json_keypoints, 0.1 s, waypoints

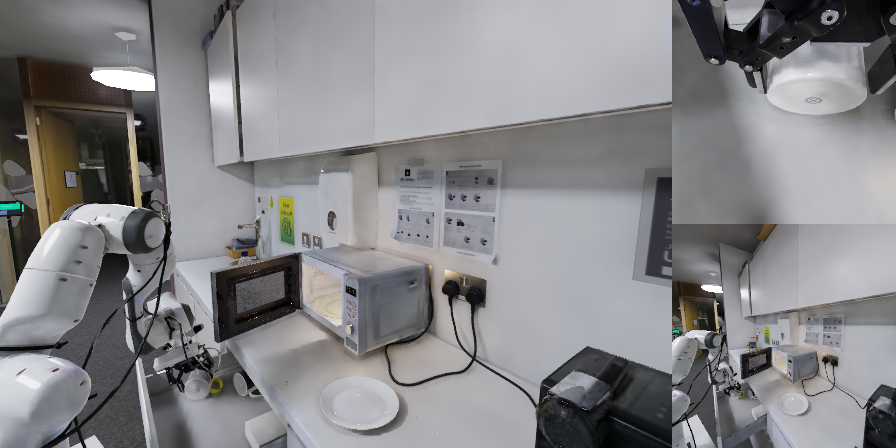R 446 269 -152, 22 -20 -95, 77 -57 30, 88. Camera -57 -754 548, 77 62 -14, 63 -78 -1
{"arm": {"points": [419.9, 293.9, -37.6, 404.8, 300.0, -168.1, 487.5, 239.0, -136.1]}}

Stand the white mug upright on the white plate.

{"arm": {"points": [455.2, 331.0, -48.0, 414.5, 314.2, -171.9, 498.4, 252.7, -144.4]}}
